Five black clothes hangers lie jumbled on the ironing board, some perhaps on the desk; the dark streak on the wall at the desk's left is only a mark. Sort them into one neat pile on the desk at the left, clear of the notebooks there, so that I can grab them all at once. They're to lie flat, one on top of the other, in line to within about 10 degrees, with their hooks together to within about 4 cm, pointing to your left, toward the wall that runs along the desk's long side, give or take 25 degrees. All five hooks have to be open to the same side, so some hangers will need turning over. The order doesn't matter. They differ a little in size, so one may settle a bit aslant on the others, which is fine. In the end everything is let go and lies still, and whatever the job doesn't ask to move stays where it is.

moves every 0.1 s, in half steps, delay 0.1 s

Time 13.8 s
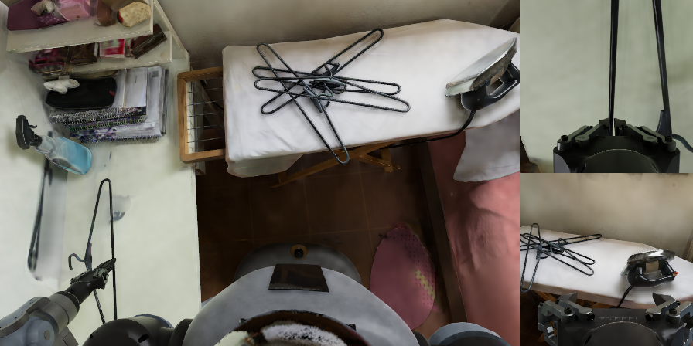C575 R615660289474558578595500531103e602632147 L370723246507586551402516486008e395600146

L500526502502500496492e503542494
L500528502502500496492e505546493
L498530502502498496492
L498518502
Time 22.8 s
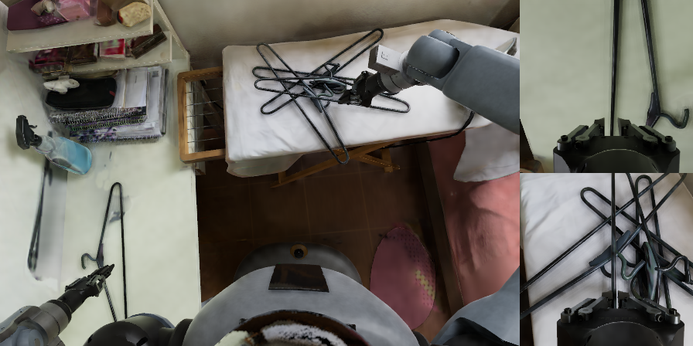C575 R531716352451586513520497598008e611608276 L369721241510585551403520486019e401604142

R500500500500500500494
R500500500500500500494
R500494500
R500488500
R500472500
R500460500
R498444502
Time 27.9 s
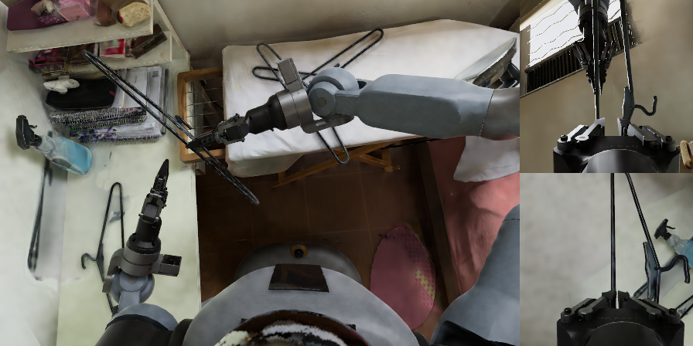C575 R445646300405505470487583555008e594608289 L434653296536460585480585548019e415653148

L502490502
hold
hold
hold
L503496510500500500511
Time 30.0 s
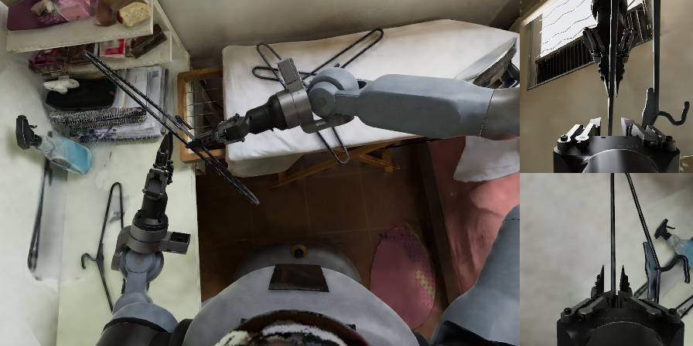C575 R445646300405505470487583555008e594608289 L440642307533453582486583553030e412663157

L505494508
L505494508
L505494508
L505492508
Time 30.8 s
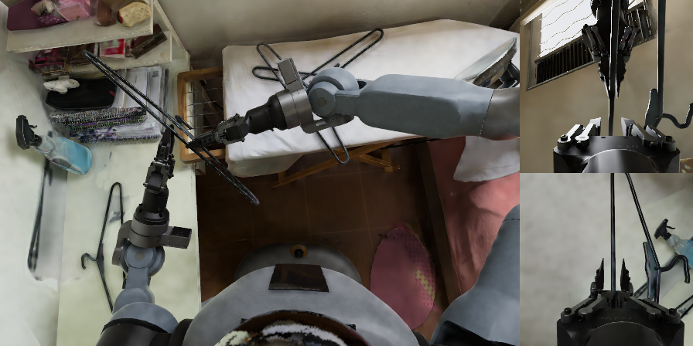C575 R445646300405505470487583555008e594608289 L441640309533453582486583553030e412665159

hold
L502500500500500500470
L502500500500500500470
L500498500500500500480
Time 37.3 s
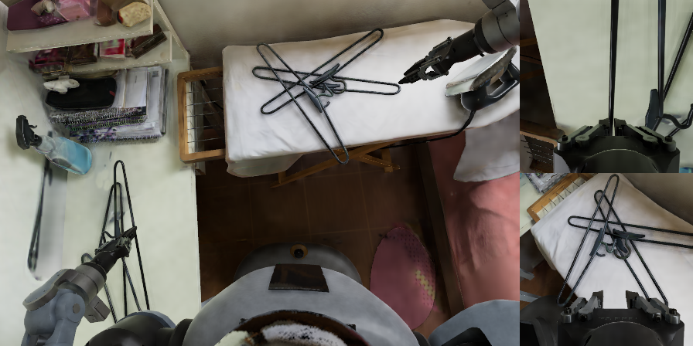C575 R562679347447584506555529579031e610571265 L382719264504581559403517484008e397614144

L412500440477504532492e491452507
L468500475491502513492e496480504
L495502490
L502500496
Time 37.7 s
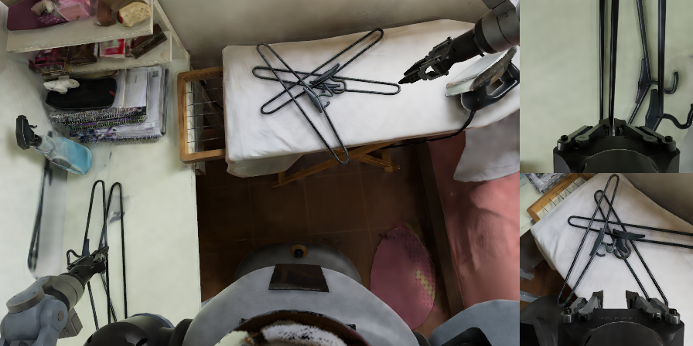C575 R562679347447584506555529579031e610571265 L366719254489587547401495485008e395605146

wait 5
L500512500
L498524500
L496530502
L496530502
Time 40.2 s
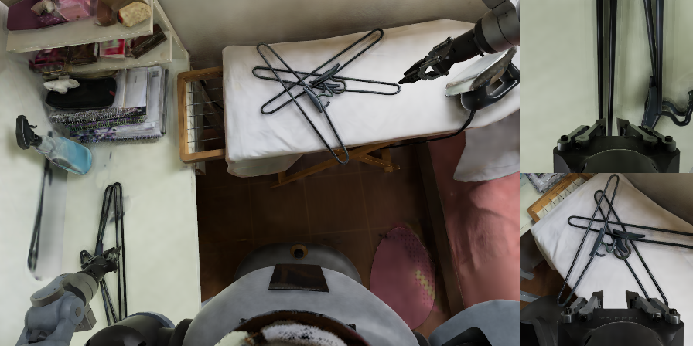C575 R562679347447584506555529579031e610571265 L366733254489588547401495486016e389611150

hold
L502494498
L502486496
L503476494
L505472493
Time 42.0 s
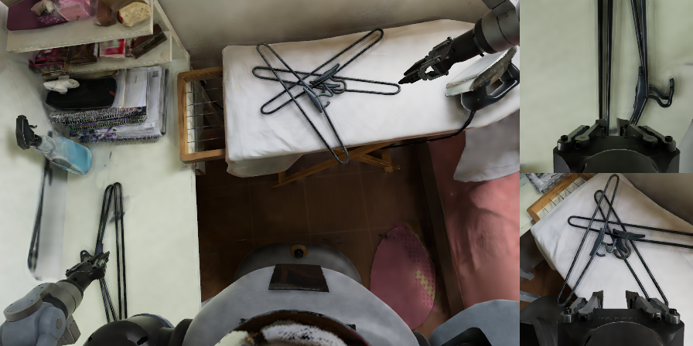C575 R562679347447584506555529579031e610571265 L366718250489588547401495485016e398603144

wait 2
L503500508502504498500e494502503
L515498531504512498500e479506514
L526496564506524497500e455514530
L545494596508536497500e434522548
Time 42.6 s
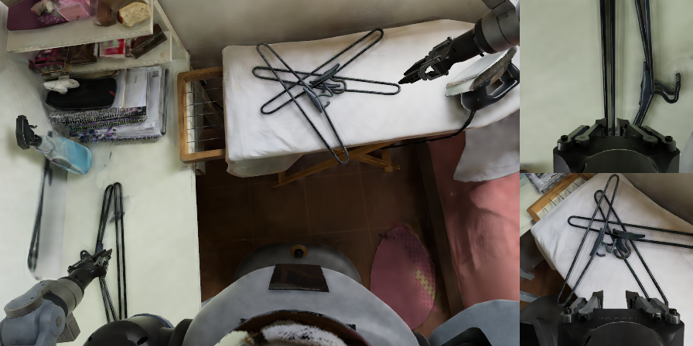C575 R562679347447584506555529579031e610571265 L369718254493587548400497492016e394603147

L559490615510546497500e422526567
L578484625510556495500e413528584
L590480628510562495500e411528601
L600474625510566497500e414524616
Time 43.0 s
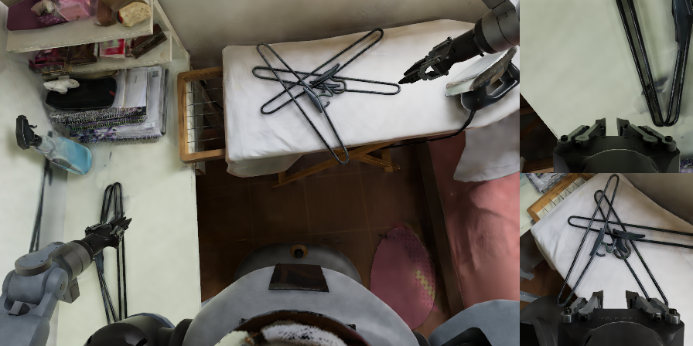C575 R562679347447584506555529579031e610571265 L384716277515584552404500529016e379608162

L609470616508568501500e422520630
L614466604506570503500e432514639
L615464590504570504500e445508644
L605464575505566508500e459502642
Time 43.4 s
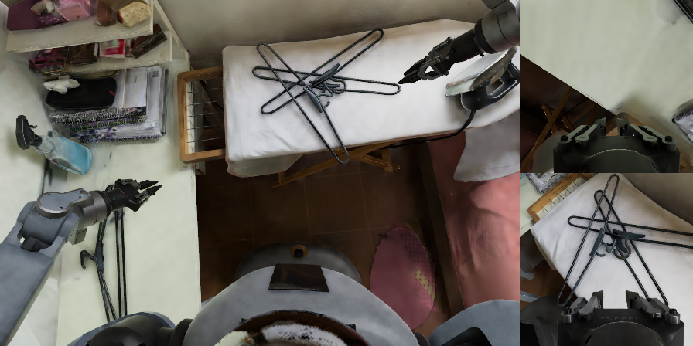C575 R562679347447584506555529579031e610571265 L405711297537583543426498568016e364611185

L594466562505560510500e474494635
L583468547503556510500e486490626
L568472538503548510500e496488611
L553478527501538510500e502490590
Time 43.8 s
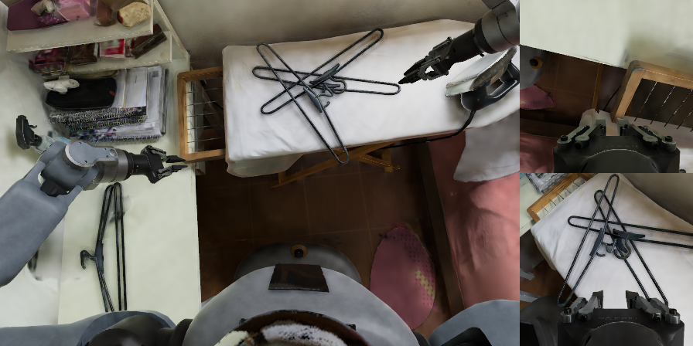C575 R562679347447584506555529579031e610571265 L428703310548585522469493595016e358610215

L538488517499528508500e504492568
L520488516503516506500e504490540
L505494510502506502500e501494514
L500498504
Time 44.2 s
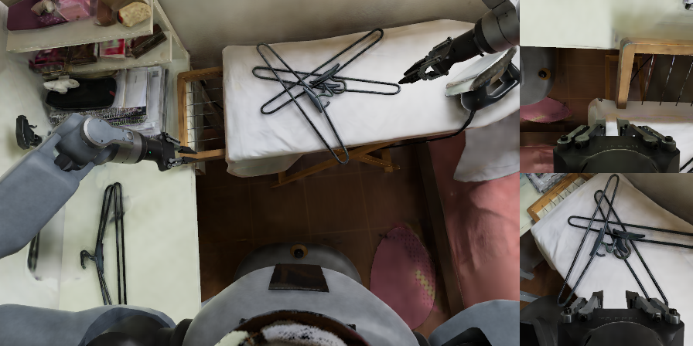C575 R562679347447584506555529579031e610571265 L435701313547587514486492599016e359608227

hold
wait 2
L503498506e501498508
L511500515502506502500e504494526
L525500530504516504500e509490553
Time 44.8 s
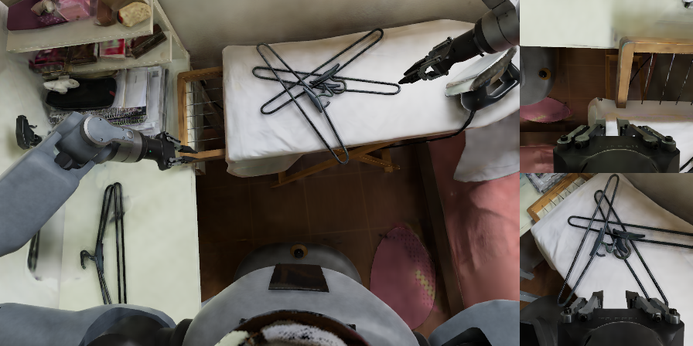C575 R562679347447584506555529579031e610571265 L435701314547587513487492599016e359608230

L538500543505524506500e517484579
L547504550505528508500e527480598
L557504557507532509500e538474611
L568502562509538509500e553468620
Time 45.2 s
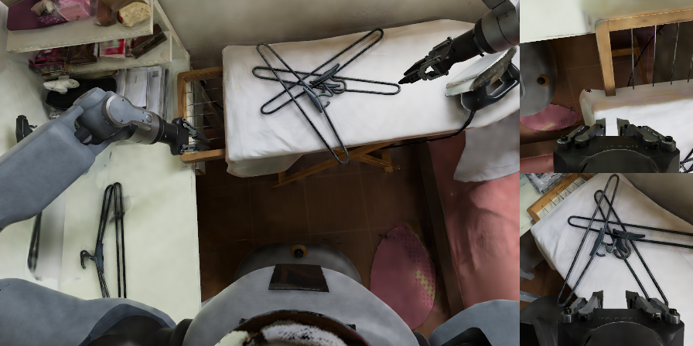C575 R562679347447584506555529579031e610571265 L445701322545589508506488599016e364604247

L579498567509542511500e568462624
L584500567511542513500e584460625
L592496566511544515500e599458617
L596496559511544515500e610458608
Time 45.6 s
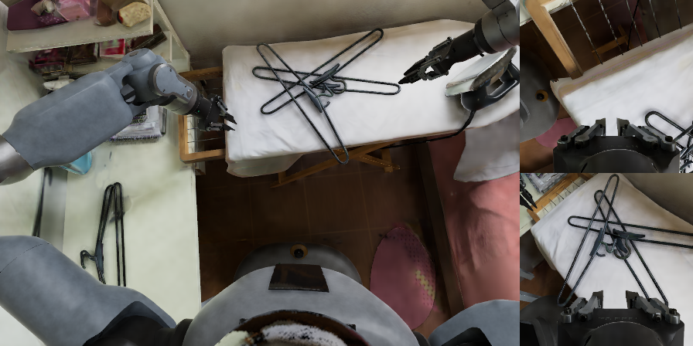C575 R562679347447584506555529579031e610571265 L463701334539592500538483591016e379597272

L601492555513544515500e619458595
L599494547513542515500e622460579
L596492539513540515500e622464565
L587492532511536515500e615468550
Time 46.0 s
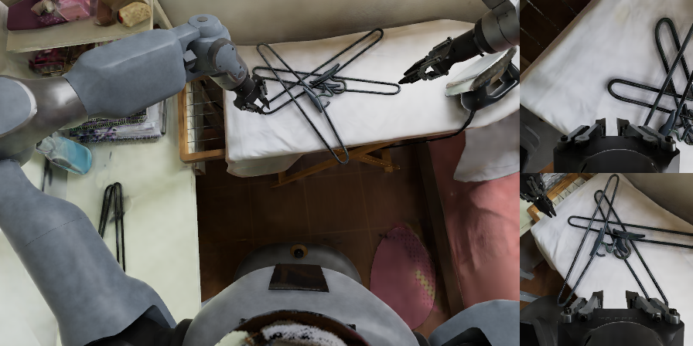C575 R562679347447584506555529579031e610571265 L485700343529596497567482572016e403588291

L578490523509532513500e604474535
L566492518509526509500e584480522
L547494514507518507500e562486514
L527496510504510504500e537492507
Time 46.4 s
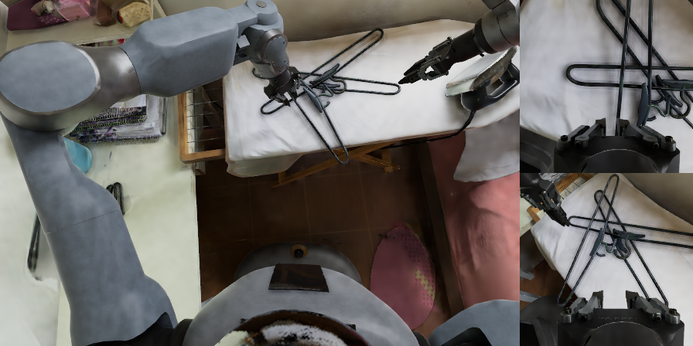C575 R562679347447584506555529579031e610571265 L500699346521598497581484556016e422584298

L509498507e512496501
L499500506
hold
hold
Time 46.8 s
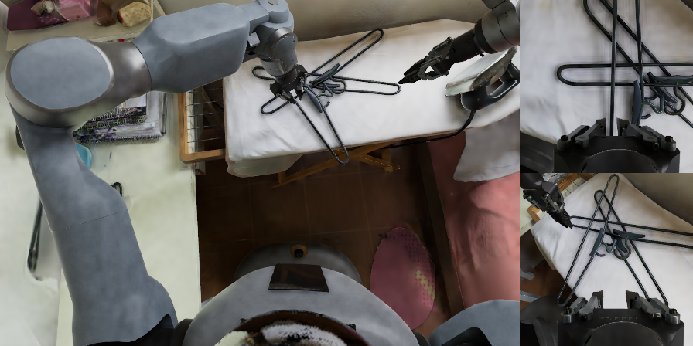C575 R562679347447584506555529579031e610571265 L503698347520598498584484552016e427583299

hold
L502512502
L504524504
L506532499
L506532499498500502500
L506530501
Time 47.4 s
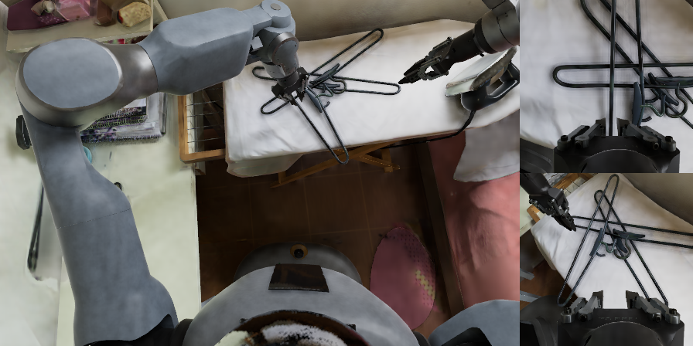C575 R562679347447584506555529579031e610571265 L504702348520598498584484552016e428585299

L504520502
L502522502
L504526504
L504532500
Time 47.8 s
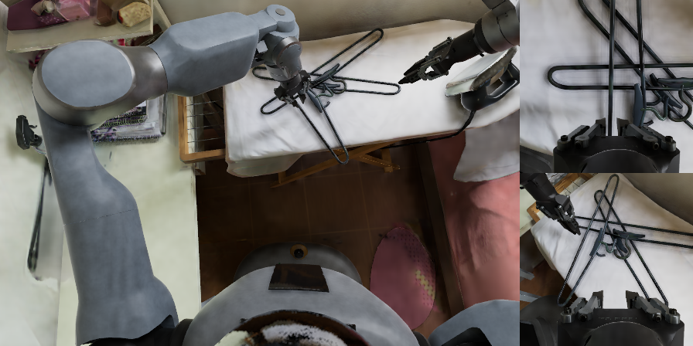C575 R562679347447584506555529579031e610571265 L505707349519598498584485552016e431588301

L506532499e521512506
L504520500e516506505
L502518498
L504524500
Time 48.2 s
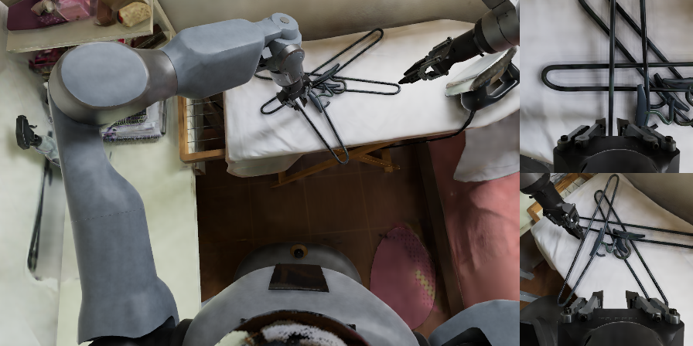C575 R562679347447584506555529579031e610571265 L506712349519598498584485552016e433590302

L502520498
L502516498
L502514502
L502514498
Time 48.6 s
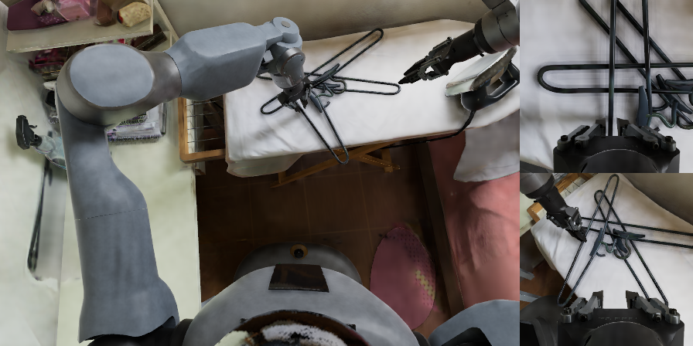C575 R562679347447584506555529579031e610571265 L507715349519598498584485552016e434592302

L502510498
L500506500
hold
L500504500498500502483
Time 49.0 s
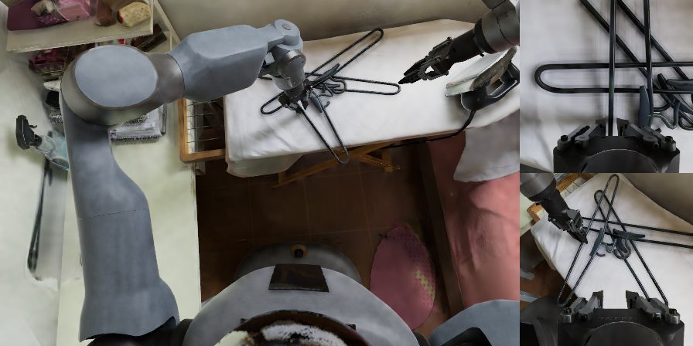C575 R562679347447584506555529579031e610571265 L507716349519598498584485552016e435593303

L500504500498500502483
L500502498500500500491
L500500498500500500492
L500500496498500500492
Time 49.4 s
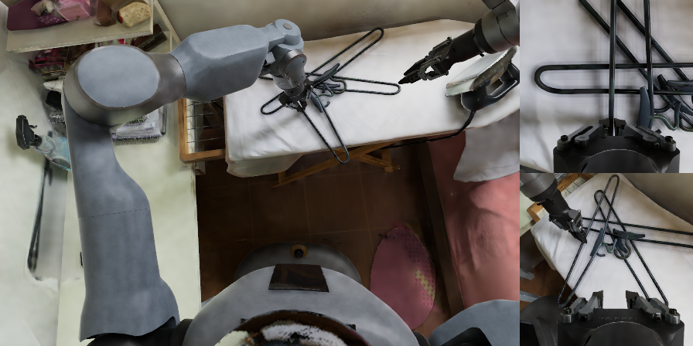C575 R562679347447584506555529579031e610571265 L507717349519598498584485552008e435593303

L500500498498500500492
L500496498
L500490500
L500478500
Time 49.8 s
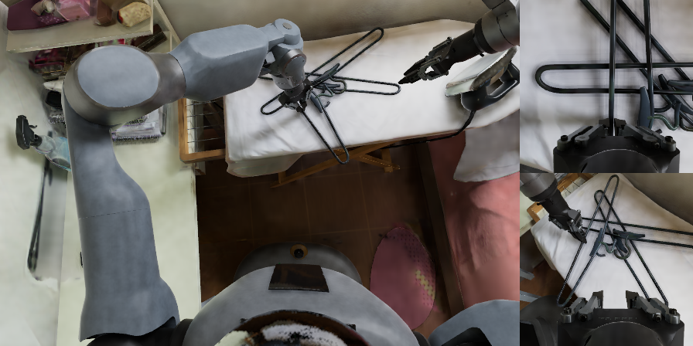C575 R562679347447584506555529579031e610571265 L507717349519598497584486552008e435593303

L502468502
L504466504
L502466502
L502466502
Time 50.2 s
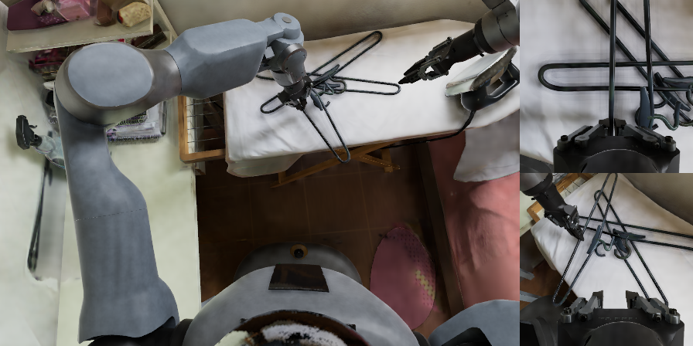C575 R562679347447584506555529579031e610571265 L507713348518598497584486552008e434591302

L502464504
L502464504
L502470504
L502472502
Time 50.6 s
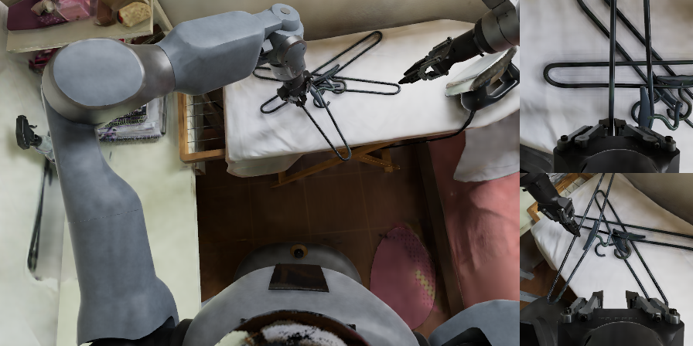C575 R562679347447584506555529579031e610571265 L506707348518598497584486552008e433587301

L502468502
L502464504
L504470504
L502482502
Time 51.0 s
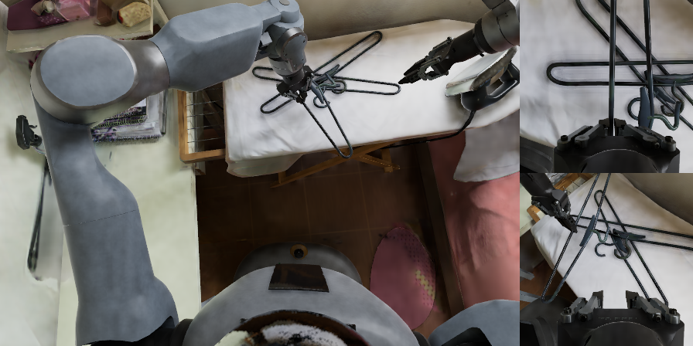C575 R562679347447584506555529579031e610571265 L507701349518598497584486552008e432584300

L502492502
L502494502
L502494502
L502494502
L502494502
L502496502
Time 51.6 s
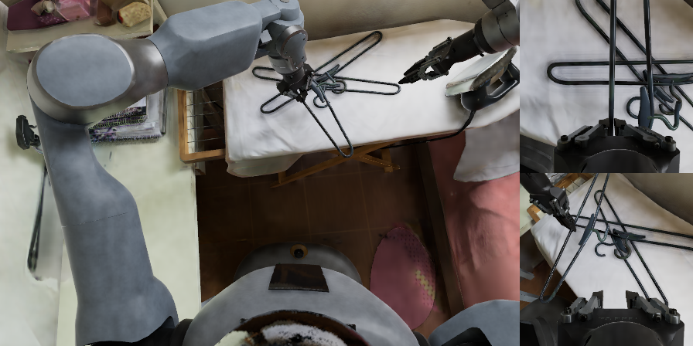C575 R562679347447584506555529579031e610571265 L507700349518598497584486552008e432584300

hold
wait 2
L496500496e498496498
L483504490498496500492e493488495
L466510477494490501492e489476491
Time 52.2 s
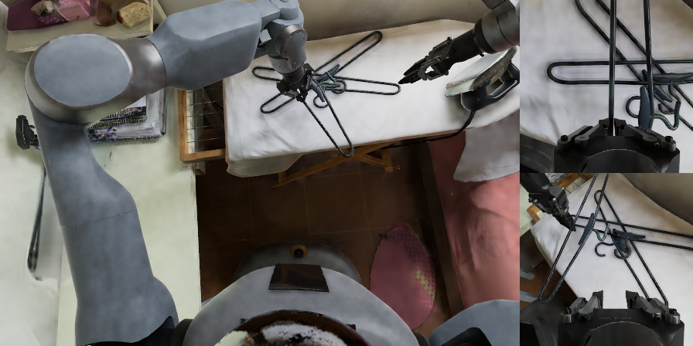C575 R562679347447584506555529579031e610571265 L506699348519598497584486553008e432582299

L447516465490484501492e485466485
L430518456488478501492e480458480
L413518450486470499492e474450474
L399518445484462499492e471446469
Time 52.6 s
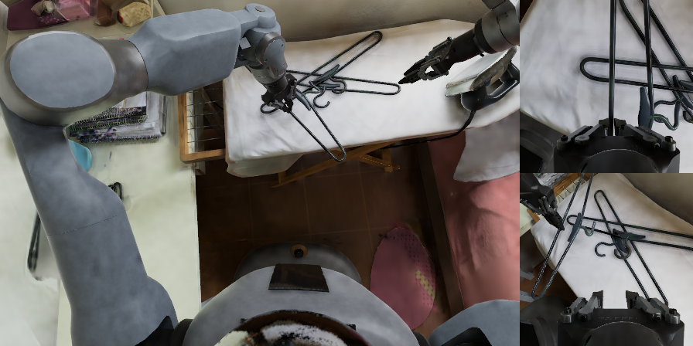C575 R562679347447584506555529579031e610571265 L495702341521597492575489565008e428575296

L386516440484452499492e468442463
L378512439486444499492e468440457
L370508438486438501492e465440451
L368504438488432501492e465442447
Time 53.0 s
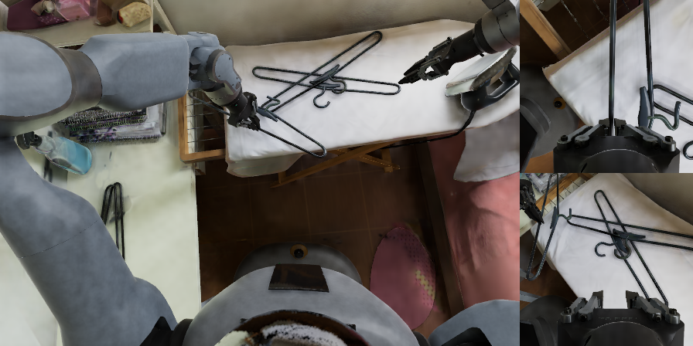C575 R562679347447584506555529579031e610571265 L476704332527596490551495586008e422565289

L368500438492426499492e465444443
L370498436492422499492e464448441
L375498433492420501492e466456441
L381498433494422503492e469460443
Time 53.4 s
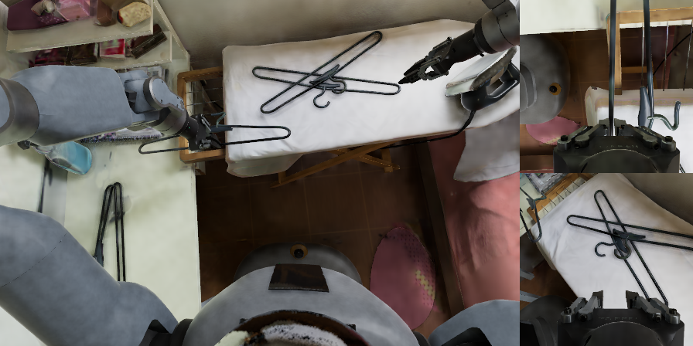C575 R562679347447584506555529579031e610571265 L446704319531595502491501600008e414553276

L393498430496428500492e471466444
L407500428496434500492e475472450
L423500433494442503492e478478458
L440500441494452503492e483484463
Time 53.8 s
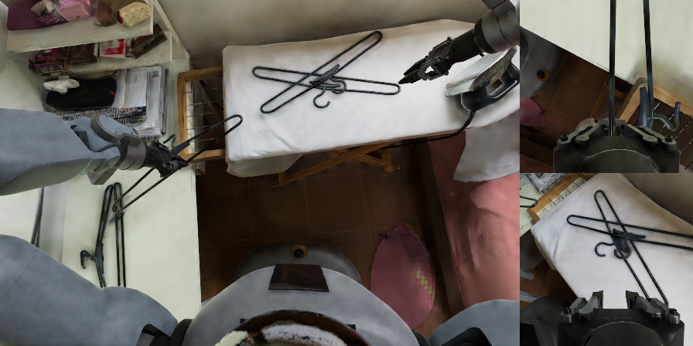C575 R562679347447584506555529579031e610571265 L425703307526595515442503582008e409547266

L458502454496466500492e487488473
L475502468498480500492e493494485
L491500487500492500492e497498494
L498500496
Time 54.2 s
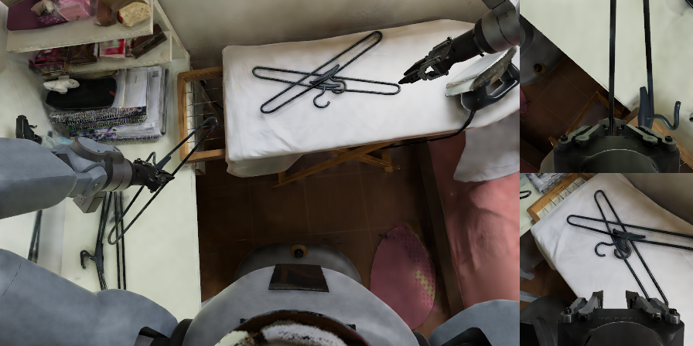C575 R562679347447584506555529579031e610571265 L418703299522596519426504567008e406545261

hold
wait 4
L483506494500492502492e496502500
L442516479500474504492e481508494
L389532452499450506492e461516488
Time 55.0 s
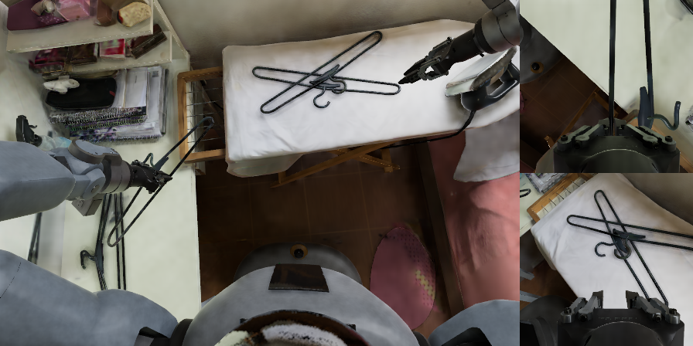C575 R562679347447584506555529579031e610571265 L414704299521596520423503563008e405545260

L346542420499432510492e446524481
L324548380495424514492e439530475
L327546345492422519492e439532473
L352538331490430521492e447532475
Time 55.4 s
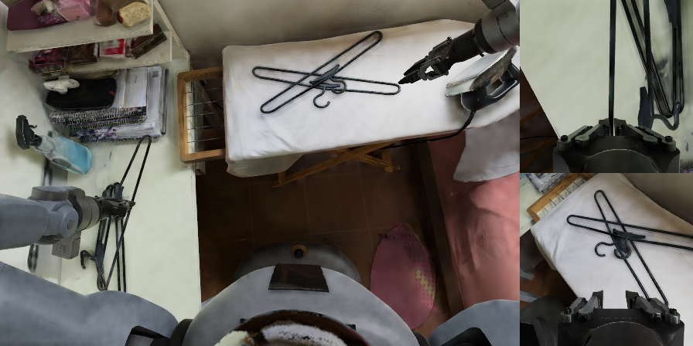C575 R562679347447584506555529579031e610571265 L382713280500597525402496519008e395550257

L391528343488444517492e460528480
L438514395491466511492e475518486
L476504460496488504492e491506495
L497500494
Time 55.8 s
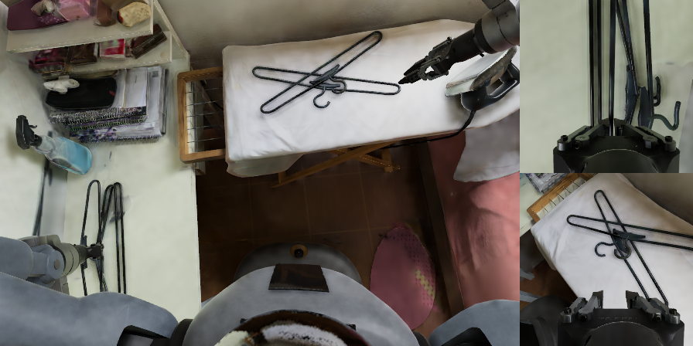C575 R562679347447584506555529579031e610571265 L363717254483597515402485486008e387555253

hold
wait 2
L502510498
L502522496
L499528494502502502492
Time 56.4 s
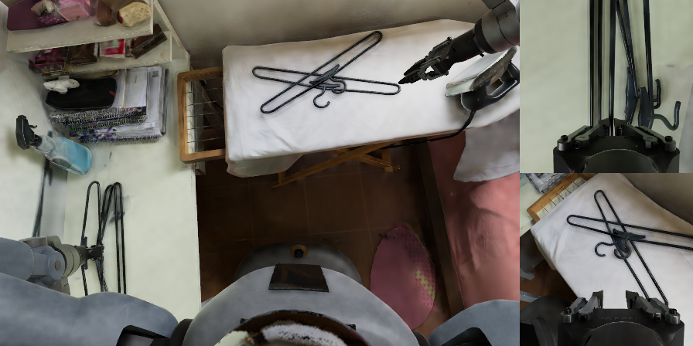C575 R562679347447584506555529579031e610571265 L363719253483597515402485485008e386556253

L496528498
L497530494
L498528498
L498516498
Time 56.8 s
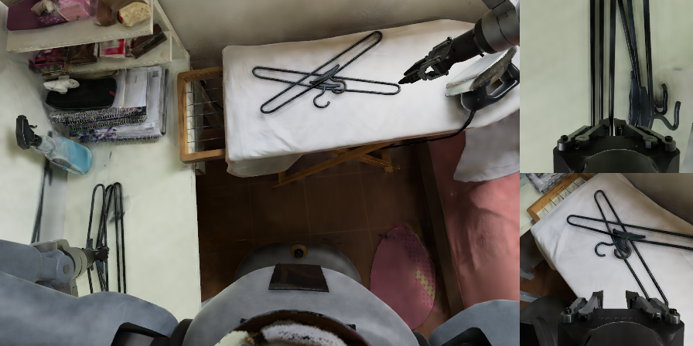C575 R562679347447584506555529579031e610571265 L364725252483597516402485486008e381562253

L496518500
L496524500
L498524500
L496518500
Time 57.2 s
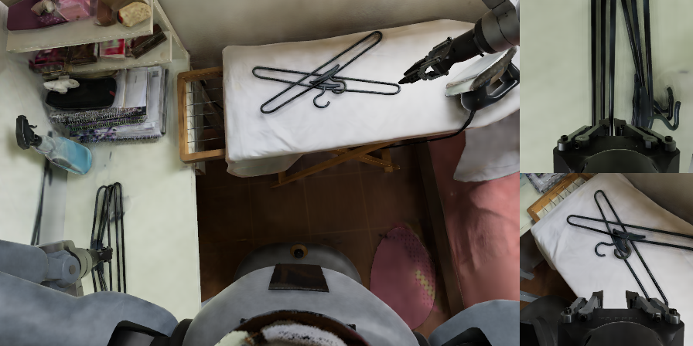C575 R562679347447584506555529579031e610571265 L364729252483597516402485486008e378566252

L496512500
L496508500
L496504500
hold
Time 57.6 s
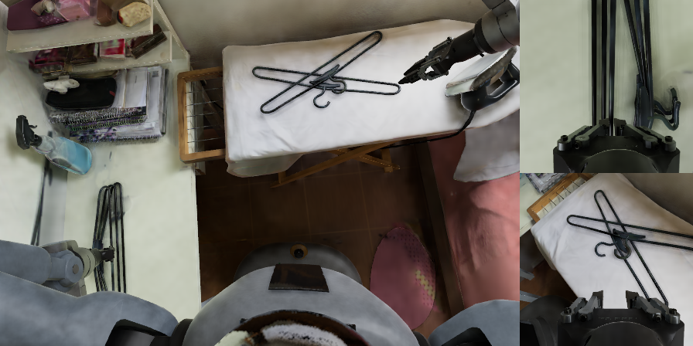C575 R562679347447584506555529579031e610571265 L364731252483597517402485486008e376568252

L498500498500500502514
L498500498500500502509
L502502498500500500506
hold
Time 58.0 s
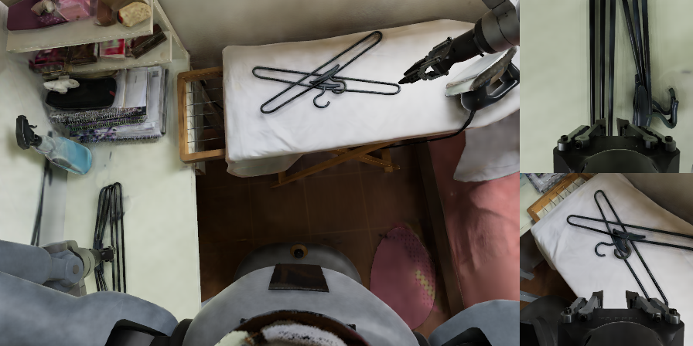C575 R562679347447584506555529579031e610571265 L363731252482597517402484486016e376568252

hold
hold
L500492500
L500484500
L502476500
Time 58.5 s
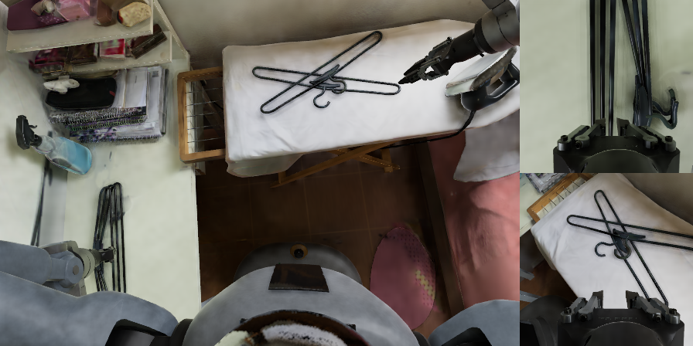C575 R562679347447584506555529579031e610571265 L363731252482597516402484486016e377568252

L504472500
L504470498
L504474498
L504474498
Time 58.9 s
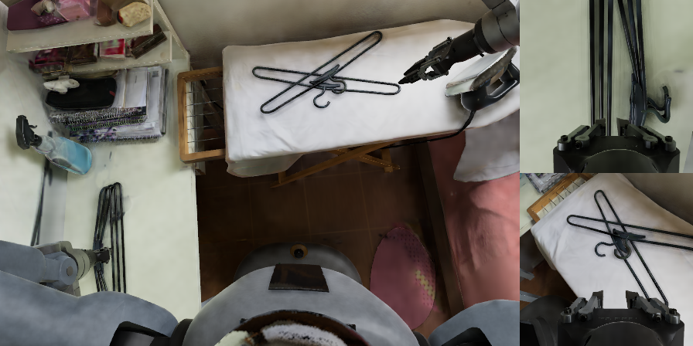C575 R562679347447584506555529579031e610571265 L364725251482597516402484486016e381562253

L504472500
L502470500
L502470498
L504470498
